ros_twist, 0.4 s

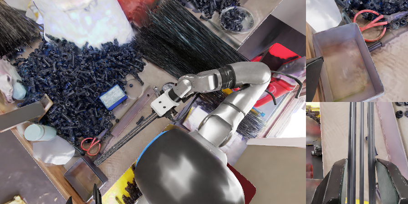R 161 -86 157, 13 66 -74, 99 -13 6, 25. L 163 274 155, 76 -31 -58, -36 -93 2, 82. Camera 103 0 686, 18 -20 -96, -74 -67 0

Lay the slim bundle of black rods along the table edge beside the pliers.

right_twist: {linear: {x: 0.008, y: 0.002, z: -0.064}, angular: {x: 0.05, y: 0.07, z: -0.22}}
right_gripper: {position: 0.000}
left_twist: {linear: {x: 0.000, y: 0.000, z: 0.000}, angular: {x: 0.00, y: 0.00, z: 0.00}}
left_gripper: {position: 0.082}
